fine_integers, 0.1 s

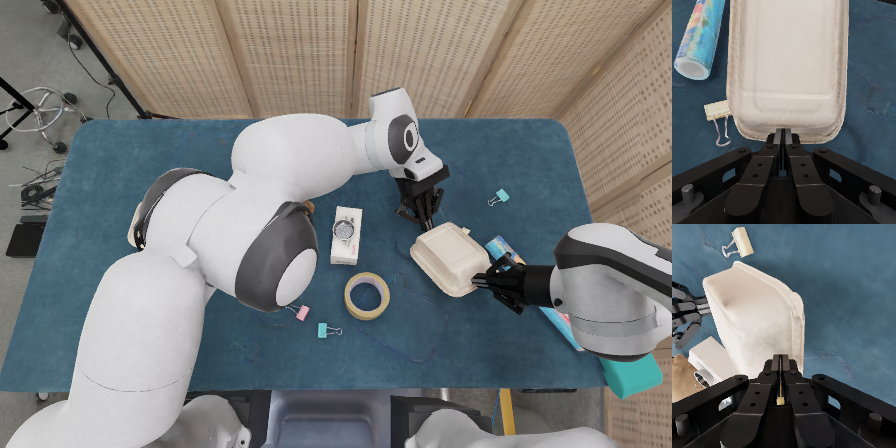R 324 -303 115, 23 56 -80, -76 -41 -50, 1. L 471 -212 43, -57 -40 -72, -56 83 -2, 1. Camera 139 -8 856, 37 2 -93, 5 -100 0
32390,-30291,11527,-22039,11628,861,108,47099,-21177,4314,6899,-22920,3020,137

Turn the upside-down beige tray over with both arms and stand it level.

35026,-27482,15214,-21785,11429,1001,8,44830,-23054,4920,6772,-22610,2945,8
